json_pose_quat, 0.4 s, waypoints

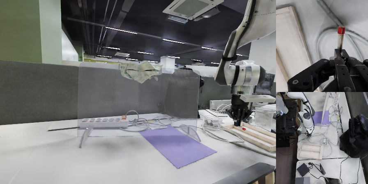R 392 -443 106, -2 -4 -100, 43 90 -4, 7. Camera 53 327 330, 91 -40 -12, -39 -92 5
{"arm": {"position": [0.392, -0.443, 0.106], "rotation": [0.004, -0.221, -0.975, 0.021], "gripper": 0.007}}

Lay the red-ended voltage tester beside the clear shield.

{"arm": {"position": [0.400, -0.268, 0.116], "rotation": [0.002, -0.282, -0.960, 0.005], "gripper": 0.000}}
